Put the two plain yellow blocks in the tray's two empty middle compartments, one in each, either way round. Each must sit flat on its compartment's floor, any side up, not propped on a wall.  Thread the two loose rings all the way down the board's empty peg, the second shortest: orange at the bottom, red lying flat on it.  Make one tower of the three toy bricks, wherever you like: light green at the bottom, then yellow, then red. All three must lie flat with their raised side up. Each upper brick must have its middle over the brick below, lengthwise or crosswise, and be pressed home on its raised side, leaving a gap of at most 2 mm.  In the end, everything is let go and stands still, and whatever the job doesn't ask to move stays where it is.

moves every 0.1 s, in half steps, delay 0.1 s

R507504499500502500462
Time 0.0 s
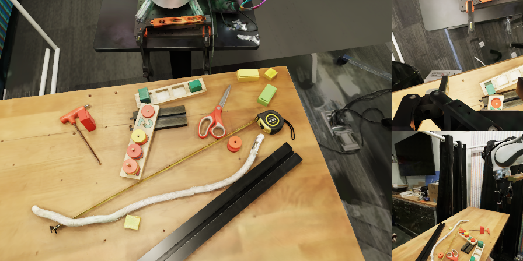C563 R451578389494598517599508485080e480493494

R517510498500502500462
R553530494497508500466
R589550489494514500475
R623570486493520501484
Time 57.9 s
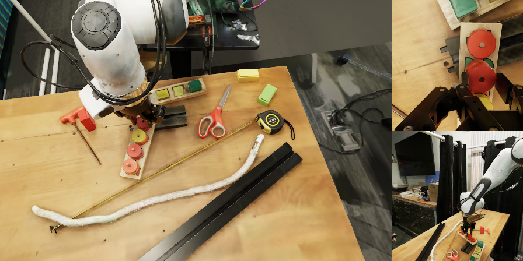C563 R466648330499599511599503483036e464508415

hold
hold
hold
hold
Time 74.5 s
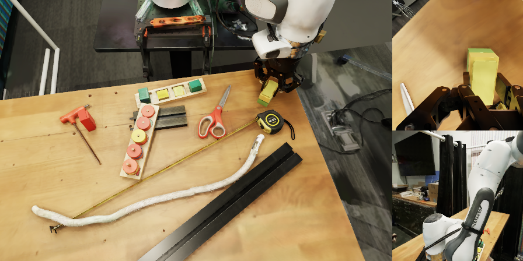C563 R556653360500600499584500446032e495507418

R500504503
R500504503
R500504503
R500504503
R500504503
R500504503
R500504503
R500504503
R500504503
R500504503
R500504503501500502518
R500504503501500502518
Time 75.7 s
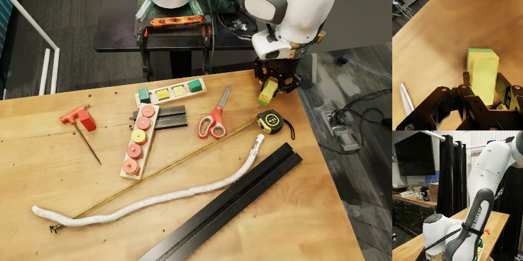C563 R556653360500600499584500446032e495507417

R500504503501500502518
R502500499501500502512
R503488492
R502482487
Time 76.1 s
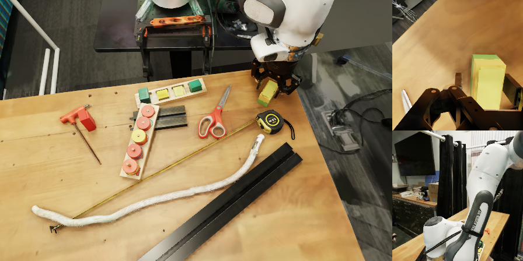C563 R555656362500600501584501446050e495508416

R501484492
R497486497
R494490502
R494492505
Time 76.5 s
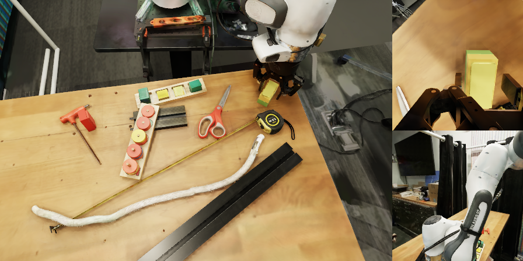C563 R556655360500600500584500446050e495508416

R494492505
R497494505
R497484505
R500478506
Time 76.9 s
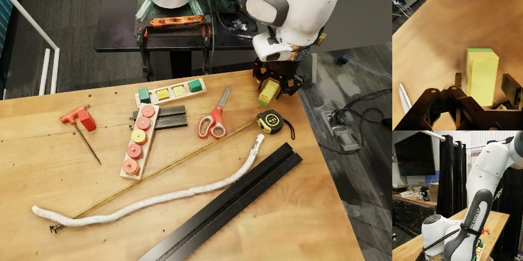C563 R556654360499600500584501446050e495508417

R487454503500502500500
R472436501498504501500
R425440493492510507500
R385452489489512512500
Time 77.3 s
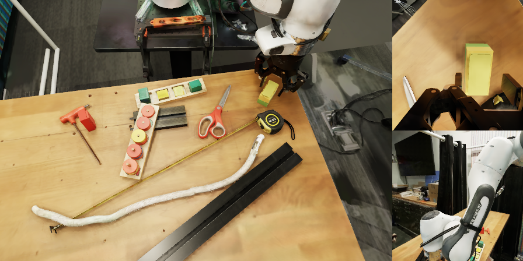C563 R555648359498600499583501445050e494505420

R346472487485518516500
R324488483483520520500
R320498481480522520500
R324500480479522518500
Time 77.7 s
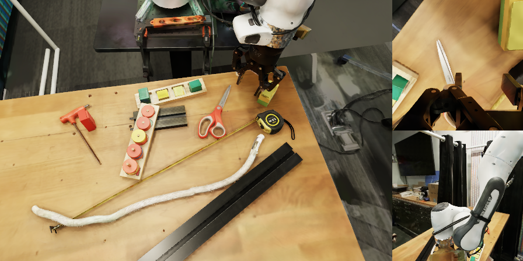C563 R534643355487599492578506438050e490499427

R330502481478522517500
R335502481478522517500
R338502481478522517500
R341504481478522514500
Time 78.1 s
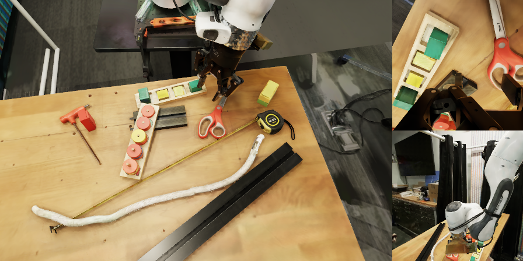C563 R506642350472595484569508429050e486497431

R343504480478522514500
R343506480478522514500
R343508480479522515500
R343510480481522514500
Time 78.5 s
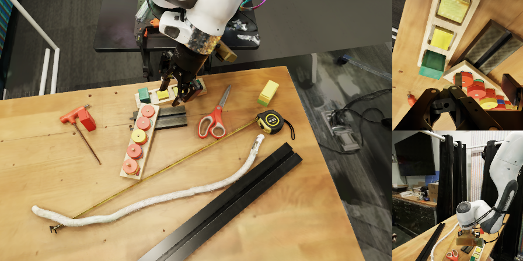C563 R480641345459588477559506420050e482497431

R343514480482522516500
R340518477483520517500
R353522474483518517500
R365526472486518515500
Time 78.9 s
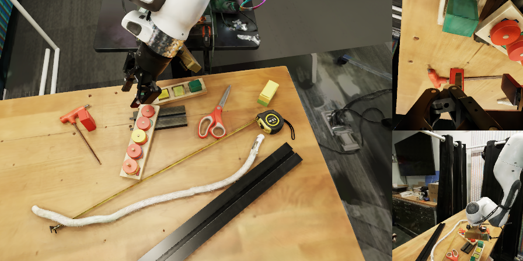C563 R455639342447580472549503413050e478497430

R400530476491514511500
R429532479495508507500
R464532483
R485532489
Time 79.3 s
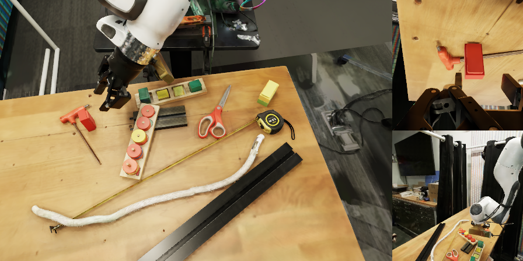C563 R439639339439574472542500409050e476499426

R495530494
R497530497
R499528498
R500528500
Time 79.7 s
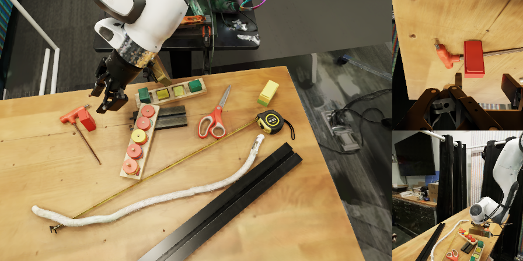C563 R438639338438573472541500409050e476500425

R500526500
R500520500
R503512497
R503504497
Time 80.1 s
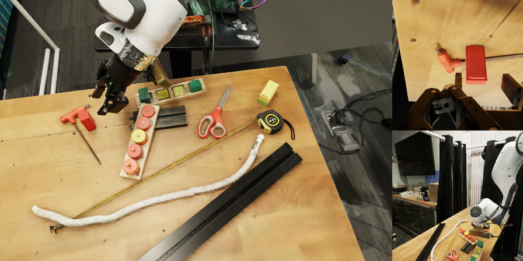C563 R437642339438574473542501409050e475501423

R503500497
R504496499
R503496500
R503496503
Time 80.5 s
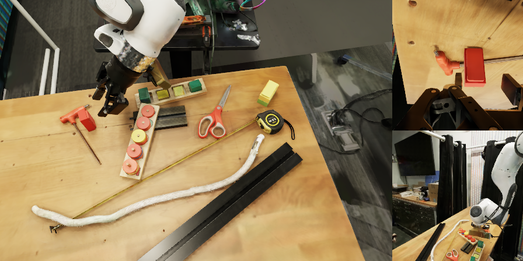C563 R437643338439575472542500409050e475502422

R501496502
R501496502
R500496503
R500496503
R500496503
R500496503
R496504501498502501500
R490510498
R474530491
R460550484
R453564477
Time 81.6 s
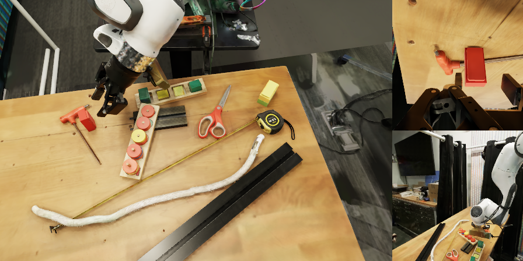C563 R436644338439574472542500409050e475502421

R452572472
R464564473
R475550477
R484536482
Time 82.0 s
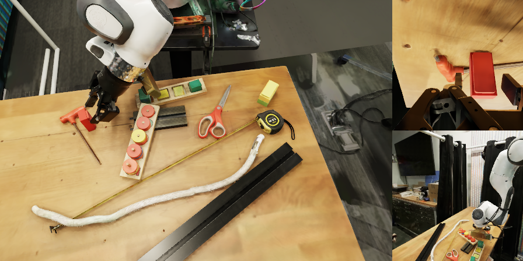C563 R430650336439574472542500409050e472507416

R493522485
R495516488
R495512491
R496512493
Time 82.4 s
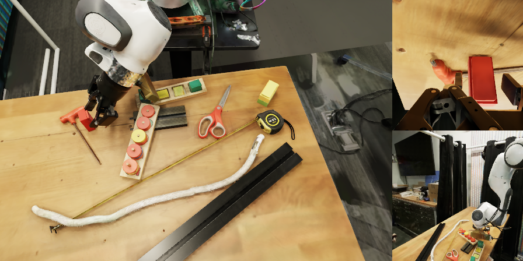C563 R429653335439574472542500409050e472509413

R495514494
R496512495
R499510496
R502506496
